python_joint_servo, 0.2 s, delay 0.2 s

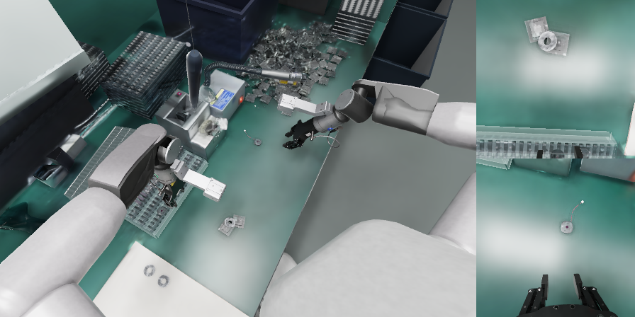R joints 63 83 -86 -100 62 35 21, 433 -329 98, 39 31 -86, 62 -78 0, 34. L joints -98 13 125 -70 -17 -7 -66, 467 63 99, -2 4 -100, -54 84 5, 43. Camera 123 88 879, 39 -27 -88, -57 -82 0
right.servo_j([1.092, 1.440, -1.493, -1.753, 1.087, 0.603, 0.366])
right.gripper.move(0.034)
left.servo_j([-1.717, 0.220, 2.181, -1.224, -0.304, -0.123, -1.151])
left.gripper.move(0.043)

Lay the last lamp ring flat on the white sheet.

right.gripper.move(0.035)
left.servo_j([-1.726, 0.122, 2.192, -1.269, -0.449, 0.093, -1.178])
